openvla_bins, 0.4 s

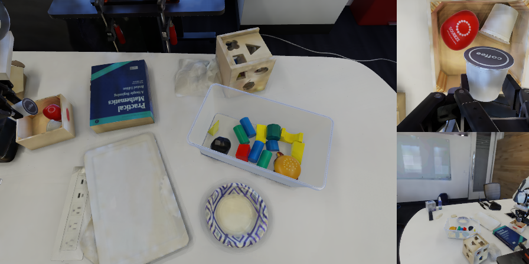R -493 -64 585, 2 45 89, 30 85 -43, 42. Camera 598, -2 -45 -89

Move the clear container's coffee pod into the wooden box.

128 128 128 128 128 128 7
